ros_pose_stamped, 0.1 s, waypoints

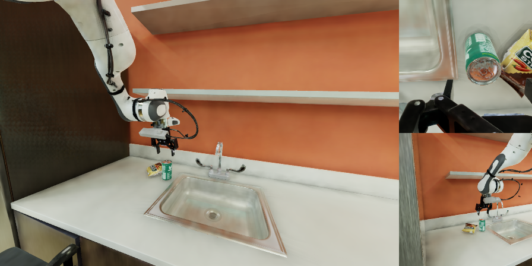R 633 38 151, 24 0 -97, 0 100 0, 87. Camera 23 -326 394, 95 27 -16, 29 -96 5
pose: {position: {x: 0.6330, y: 0.0383, z: 0.1506}, orientation: {x: 0.001, y: 0.993, z: -0.001, w: 0.120}}
gripper: {position: 0.0871}

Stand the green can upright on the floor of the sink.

pose: {position: {x: 0.6475, y: 0.0397, z: 0.1194}, orientation: {x: -0.002, y: 0.993, z: 0.003, w: 0.116}}
